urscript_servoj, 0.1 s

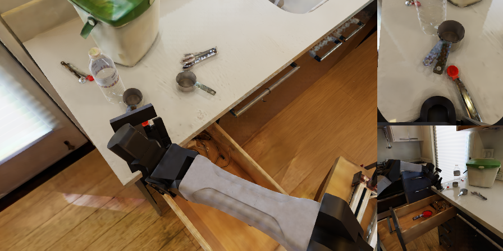R joints 20 152 133 -30 25 24, 609 167 14, 71 -18 -68, -23 -97 2, 60. Camera 370 238 615, 34 -30 -89, -64 -77 1
servoj([0.3538, 2.6493, 2.3206, -0.5212, 0.4280, 0.4132])
rq_move(47)

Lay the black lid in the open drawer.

servoj([0.3610, 2.4257, 2.1215, -0.4604, 0.3663, 0.3190])
rq_move(188)
